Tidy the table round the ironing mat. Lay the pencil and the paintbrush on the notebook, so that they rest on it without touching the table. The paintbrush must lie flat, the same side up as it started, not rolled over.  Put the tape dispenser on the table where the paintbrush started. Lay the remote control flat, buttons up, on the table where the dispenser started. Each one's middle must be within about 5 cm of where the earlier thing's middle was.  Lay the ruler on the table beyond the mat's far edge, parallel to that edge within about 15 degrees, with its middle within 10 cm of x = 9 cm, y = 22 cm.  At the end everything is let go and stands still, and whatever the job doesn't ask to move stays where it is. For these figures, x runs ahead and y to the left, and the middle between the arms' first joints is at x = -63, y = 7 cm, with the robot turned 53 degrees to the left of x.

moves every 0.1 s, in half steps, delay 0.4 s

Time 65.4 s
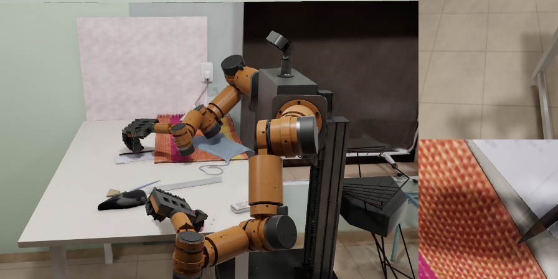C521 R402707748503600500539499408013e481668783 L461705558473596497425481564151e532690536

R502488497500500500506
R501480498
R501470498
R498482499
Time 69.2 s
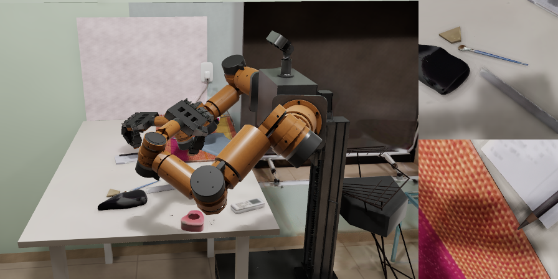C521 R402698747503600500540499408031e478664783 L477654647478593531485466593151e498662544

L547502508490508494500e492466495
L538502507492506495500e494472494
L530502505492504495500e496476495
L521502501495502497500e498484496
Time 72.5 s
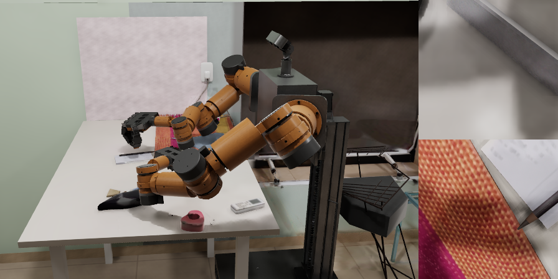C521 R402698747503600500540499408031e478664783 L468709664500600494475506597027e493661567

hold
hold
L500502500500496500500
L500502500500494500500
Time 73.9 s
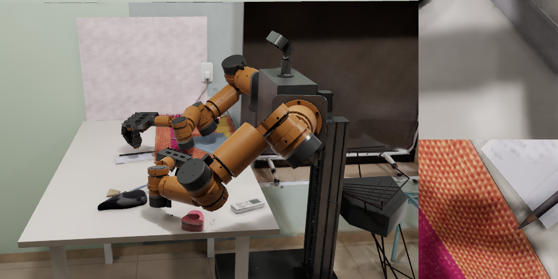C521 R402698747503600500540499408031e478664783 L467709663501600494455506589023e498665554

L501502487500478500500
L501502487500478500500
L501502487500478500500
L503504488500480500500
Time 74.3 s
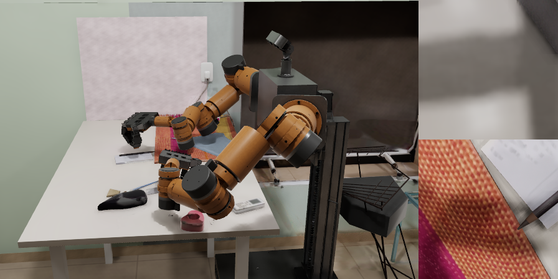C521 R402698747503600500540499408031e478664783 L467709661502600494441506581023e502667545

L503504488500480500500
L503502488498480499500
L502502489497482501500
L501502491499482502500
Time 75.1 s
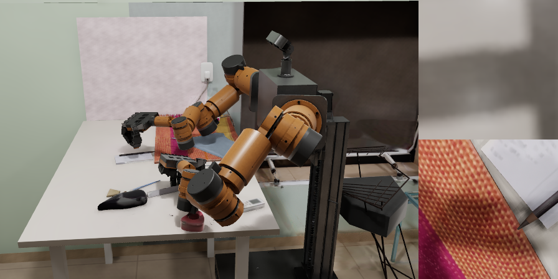C521 R402698747503600500540499408031e478664783 L467709656504600495419506558024e508665534

L500500496500486500500
L501500498500486500500
L501502498500486500500
L503502499500486500500
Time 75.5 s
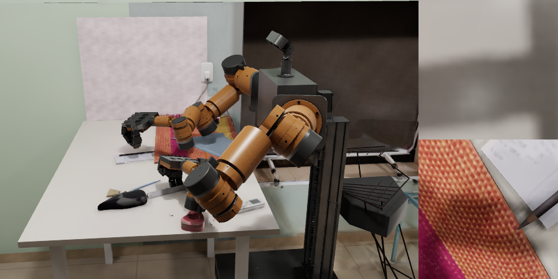C521 R402698747503600500540499408031e478664783 L467709655504600495412506547024e507660532

L503500499500484500500e478480517
L503500499500484500500e477482521
L500500500499484502500
L501500498500482500500
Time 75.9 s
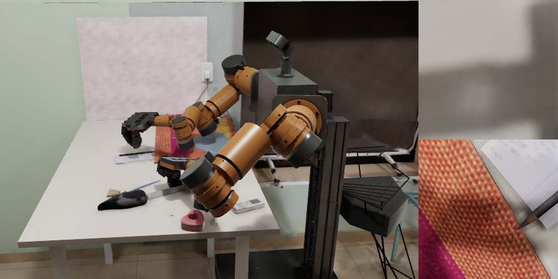C521 R402698747503600500540499408031e478664783 L466709654504600496407506537024e504657533

L503500499499482497500
L502502501499482497500e487508532
L500502504500480500500e485510538
L497500508500480500500
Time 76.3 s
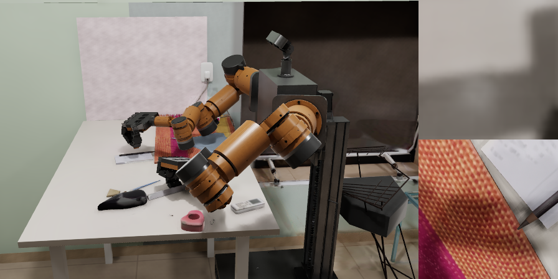C521 R402698747503600500540499408031e478664783 L466709654504600497403505524024e501656537

L495500511500480500500
L494500513500478500500
L491502518501474498500
L489502521501474498500e497526572
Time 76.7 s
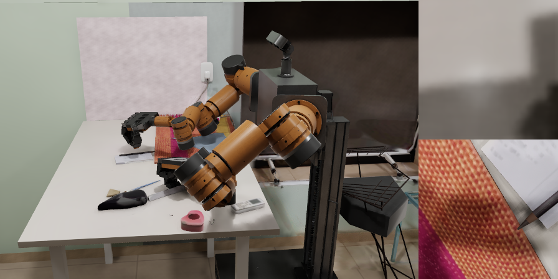C521 R402698747503600500540499408031e478664783 L466709654505600497401506509024e499659544

L500500500500500500500
L500500500500500500500
L493506503500490500500
L502502504
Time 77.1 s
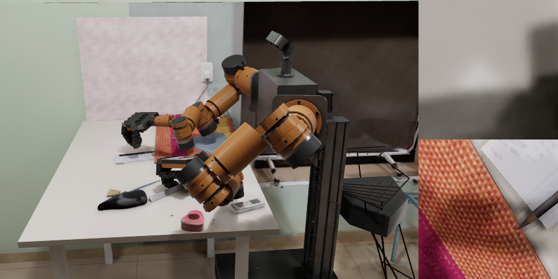C521 R402698747503600500540499408031e478664783 L463709656506600498401506490023e499665555

L507512497498494499500
L513512487
L511508493e499500497
L502502497
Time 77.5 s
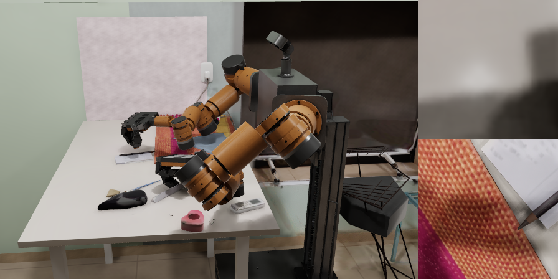C521 R402698747503600500540499408031e478664783 L463707656505600498401505491023e498665555

hold
hold
hold
L501502498500506504515
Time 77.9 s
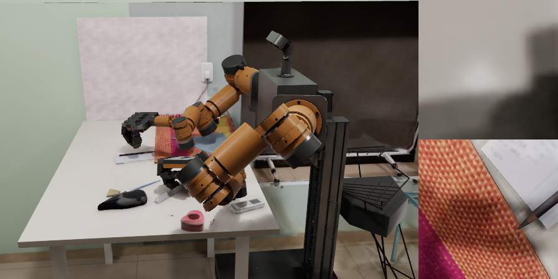C521 R402698747503600500540499408031e478664783 L464708654506600498401505488023e499666556

L504500498501510510515
L502502497501508510505
L501506498501506506500
L500504500499500502500e490488505
L498502499499494502500e488490519
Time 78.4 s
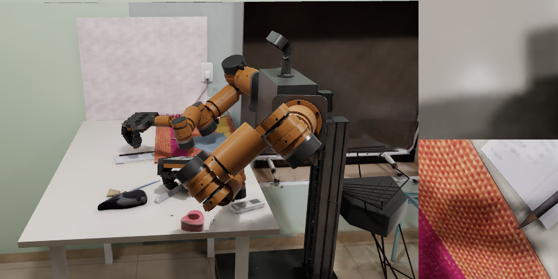C521 R402698747503600500540499408031e478664783 L464708654503600498400503491036e499665555

L495498504499490502500
L492500505500484500500
L493500507501480498500
L493502507501480498500
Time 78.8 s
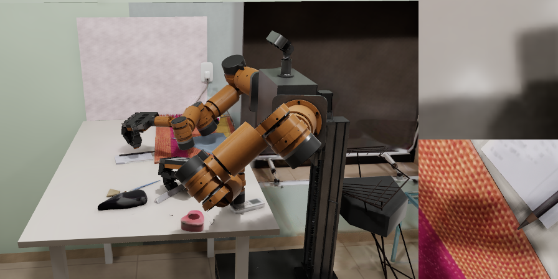C521 R402698747503600500540499408031e478664783 L465709654499600498400499493038e498665554

L494500506500484500500
L495500504500484500500
L495500504500482500500
L495502504500484500500
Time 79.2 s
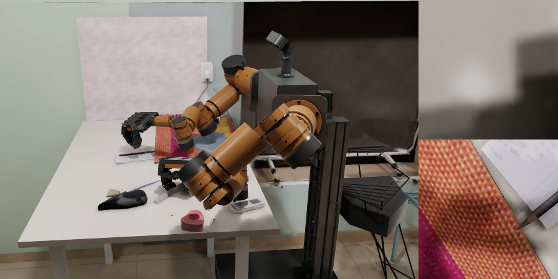C521 R402698747503600500540499408031e478664783 L463709655499600498402499480038e499668562

L495502504501486498500e502504534
L498500503500492500500e499498521
L498500503500492500500
L494500501500488500500
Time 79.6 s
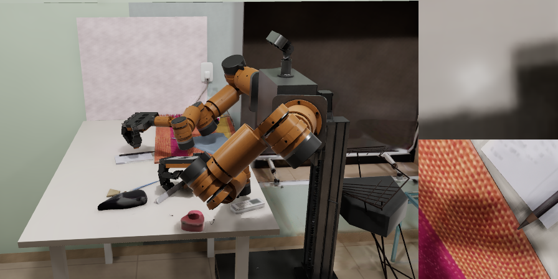C521 R402698747503600500540499408031e478664783 L461709655499600498405498467039e501672570

L496500502500488500500
L496500502500488500500
L497500501500488500500
L499502502500492500500
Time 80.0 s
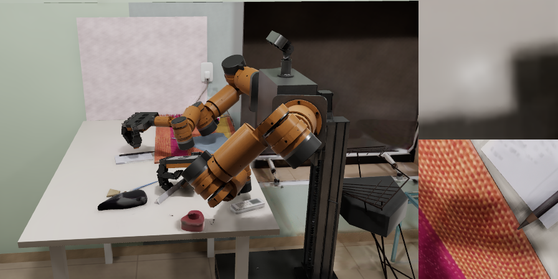C521 R402698747503600500540499408031e478664783 L460709655500600498408499460039e502673576

L497502501500490500500
L496500500500484500500
L497500501500482500500
L498500503500486500500
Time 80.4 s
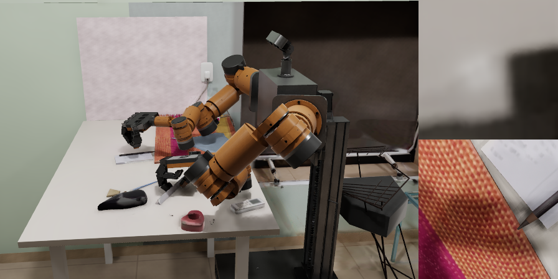C521 R402698747503600500540499408031e478664783 L459709656500600498412499452039e504675581

L496500502501482498500
L496502500501474498500
L500502500500476500500
L502500501498480499500
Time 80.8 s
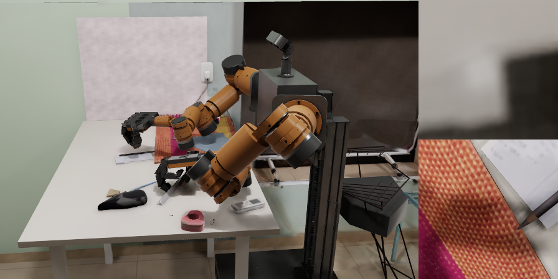C521 R402698747503600500540499408031e478664783 L458709656500600498418498442039e507676589

L502500501498486499500
L502500501500490500500
hold
hold
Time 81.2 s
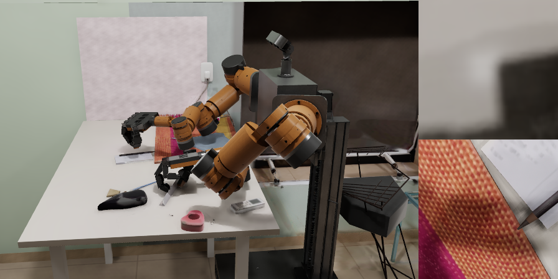C521 R402698747503600500540499408031e478664783 L458709655500600498428499431039e510676597

hold
hold
L502500501500498500496
L502498501500494500500
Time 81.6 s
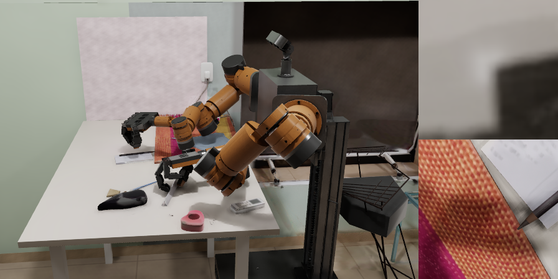C521 R402698747503600500540499408031e478664783 L458709655501600497434499425039e513676602

L502498501500492500495
L502500501500490500500
L503502499500490500500
L503502499500492500500
L502500501
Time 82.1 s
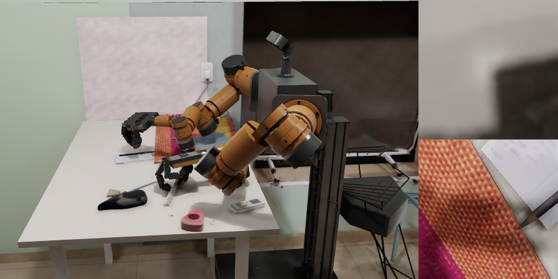C521 R402698747503600500540499408031e478664783 L458709655501600497436499423033e513675603

L502500501500496500500
hold
hold
hold
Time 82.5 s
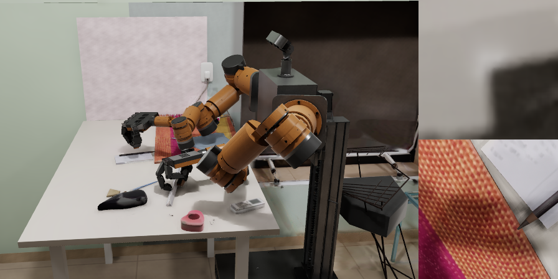C521 R402698747503600500540499408031e478664783 L458709655501600497441499420030e515675607

hold
L502492494500504500521
L503484488500506500521
L504488479500510500527
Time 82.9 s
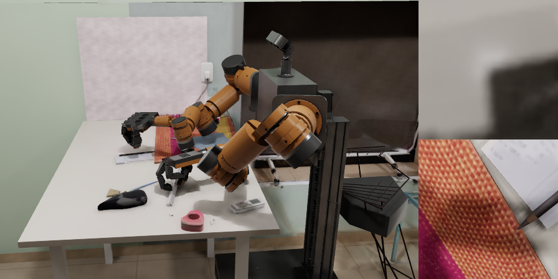C521 R402698747503600500540499408031e478664783 L459709656501600498442499419030e516675608

L506494475500512500519
L507496471500512500506
L505496473503514499500
L503498481502510501500
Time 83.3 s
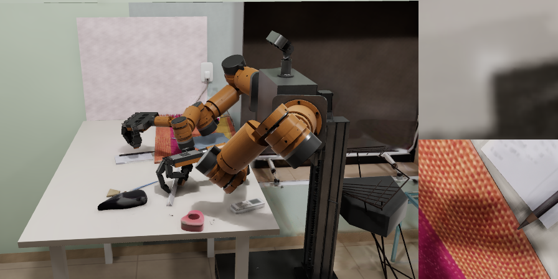C521 R402698747503600500540499408031e478664783 L459707654501600497439499421058e514675604

L504500479500508500506e501514465
L506500475500512500506e500516455
L507502471501512498500
L507500471500512500500
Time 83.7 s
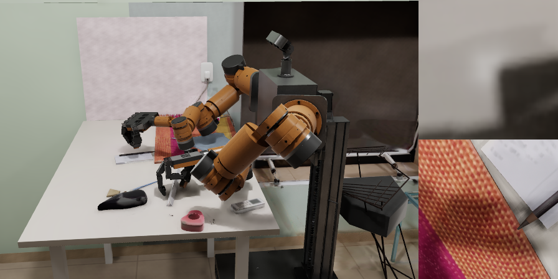C521 R402698747503600500540499408031e478664783 L460706649501600498432500427070e510677595

L507500471500512500500
L506500480500510500500
L506500480500510500500
L506500475500512500500
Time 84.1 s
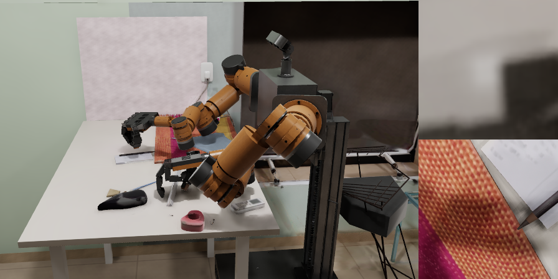C521 R402698747503600500540499408031e478664783 L462706643501600498425500433076e509679584

L505502473500512500500
L503502483500506500500
L508502491
L517500496500502500500
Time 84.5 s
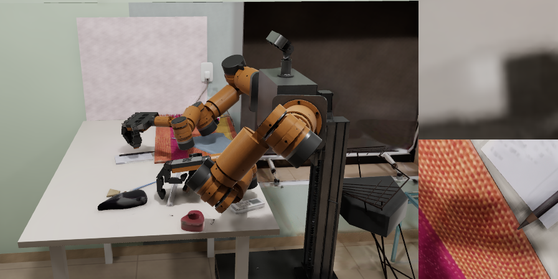C521 R402698747503600500540499408031e478664783 L463706638501600499420500440076e507678575

L518502497
L517502496
L515500498
L512500500
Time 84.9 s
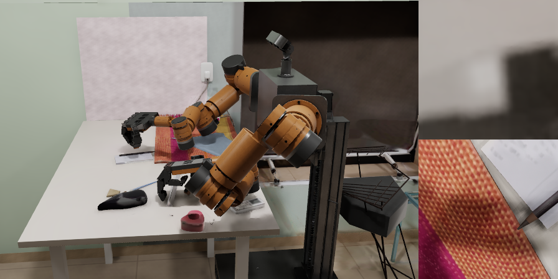C521 R402698747503600500540499408031e478664783 L465706635501600499417500444076e507678570

L512500500
L512500500
L509500501
L509500501
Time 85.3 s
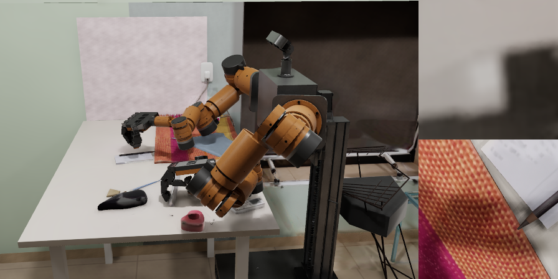C521 R402698747503600500540499408031e478664783 L468706635501600498417500444076e508679569

L507500500
L506500502
L506500502
L506500499
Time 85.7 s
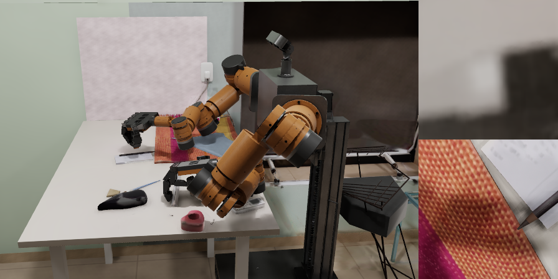C521 R402698747503600500540499408031e478664783 L471706635501600498417500444076e509680570

L506500499
L504500500
L504500500
L504500500
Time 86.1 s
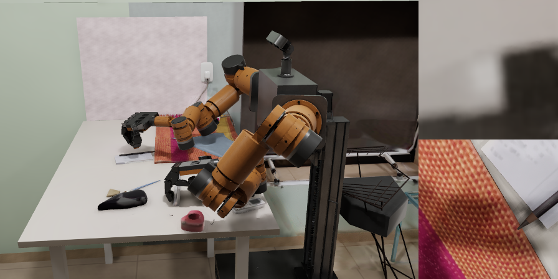C521 R402698747503600500540499408031e478664783 L472706635501600499417500444076e509680571

L506500502
L504500500
L504500500
hold
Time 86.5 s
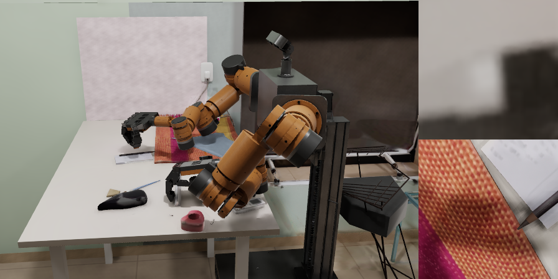C521 R402698747503600500540499408031e478664783 L473707635501600498417500444076e509681571

L502500501
L504500500
L504498500
L504498500
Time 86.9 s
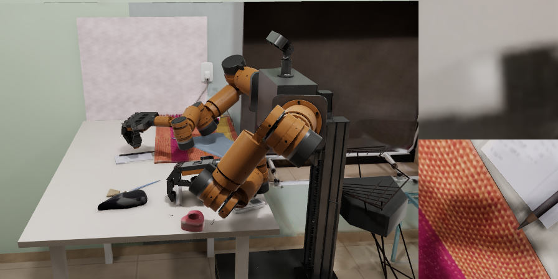C521 R402698747503600500540499408031e478664783 L474707635501600498417500444076e510681572

Le509508496
Le510508495
hold
hold
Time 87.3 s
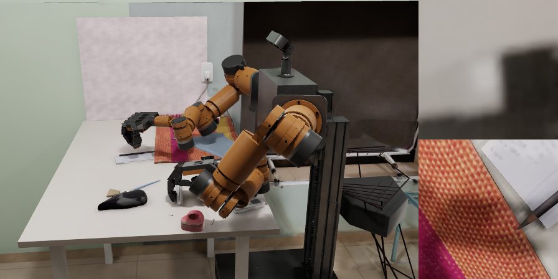C521 R402698747503600500540499408031e478664783 L475706635501600498417500444076e510681572

hold
L497492501499500502500
L498484499497500505500
L497470498494496510500
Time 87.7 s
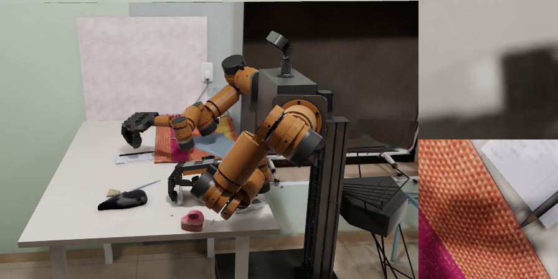C521 R402698747503600500540499408031e478664783 L475706635501600498417500444076e512682572

L494460498490494515500
L494462501490496515500
L496468500490496515500e516512520
L496478500494496510500e522518509
L498492499
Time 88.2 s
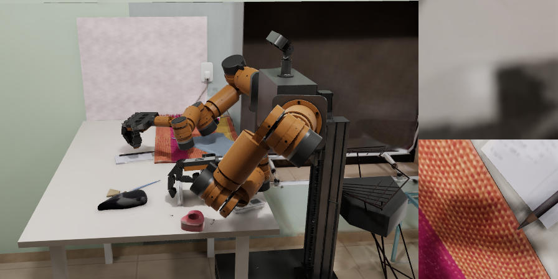C521 R402698747503600500540499408031e478664783 L474702634496600494418493443076e511682575

hold
hold
hold
hold
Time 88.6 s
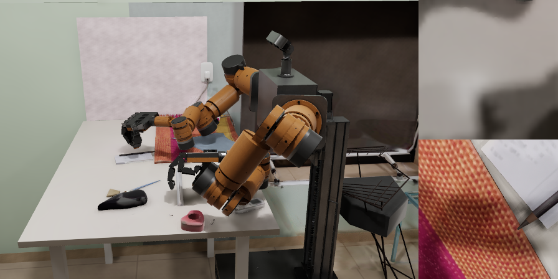C521 R402698747503600500540499408031e478664783 L473696634487598488421483441076e513683579

L500500500499500502500e500500500
L495498504499502502500e499500497
L490498508499504502500e497498493
L484498511498506503500e495496490
L477496514498508506500e491494485
L472496518498510506500e489492484
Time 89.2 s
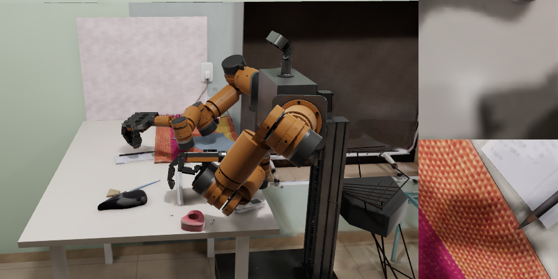C521 R402698747503600500540499408031e478664783 L473695634487598488421482441076e513683579

L470494521497512505500e488492481
L466494524497514505500e488490478
L462496526496516507500e486488474
L460496526494518506500e484486473
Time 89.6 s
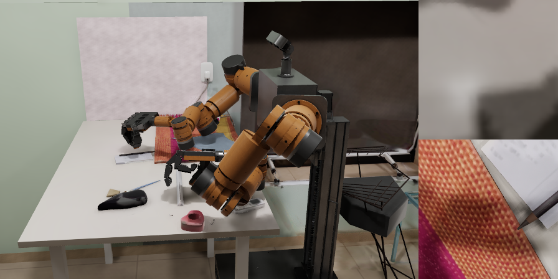C521 R402698747503600500540499408031e478664783 L470695637484598488419480445076e512682577

L460496526494518506500e482484472
L459496528494518506500e483482470
L459498528494520506500e483480468
L457500527492522505500e483478463
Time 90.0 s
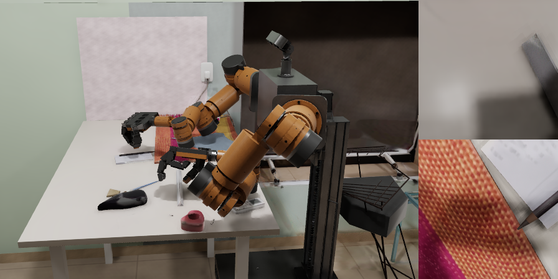C521 R402698747503600500540499408031e478664783 L462694643478597488413474457076e509680572

L458502525491524504500e484476462
L460502522493524503500e484474462
L462504519492522502500e484472462
L463506514490522501500e486470463
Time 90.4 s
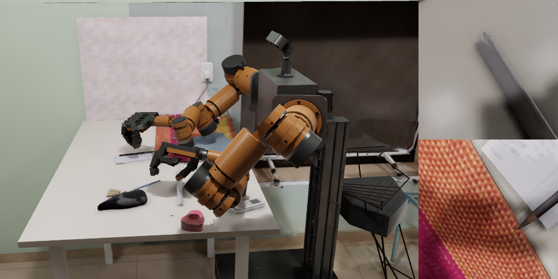C521 R402698747503600500540499408031e478664783 L453693650472595487409470472076e505676566

L465506511491524499500e486468458
L467508503490524496500e488466455
L472508499489524495500e490464456
L475508491489524495500e492464457
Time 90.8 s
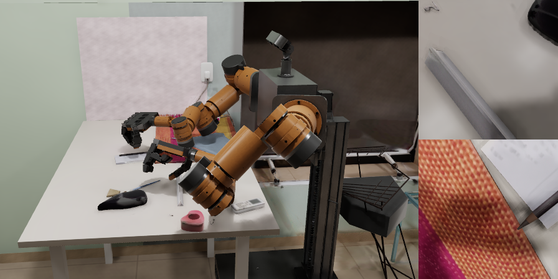C521 R402698747503600500540499408031e478664783 L446694655469594487406467489076e502671559

L478508486490524494500e495462456
L481506478488522493500e495460459
L485504472486522491500e498458458
L491502466488522490500e500458460
